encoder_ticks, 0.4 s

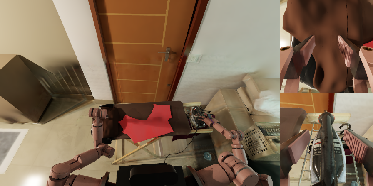R joints -123 55 141 -119 65 56 -3, 498 -557 70, 82 6 -56, 6 -100 -2, 61. L joints -131 -115 88 -106 27 121 -10, 507 337 107, 38 2 -92, 5 -100 0, 42. Camera -58 46 1129, 62 -4 -78, -7 -100 -1
651,2672,3657,693,2787,2688,2013,61,555,735,3048,842,2355,3427,1935,42

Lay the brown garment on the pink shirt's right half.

654,2596,3832,616,2866,2857,2105,81,612,751,3074,837,2325,3386,1904,41
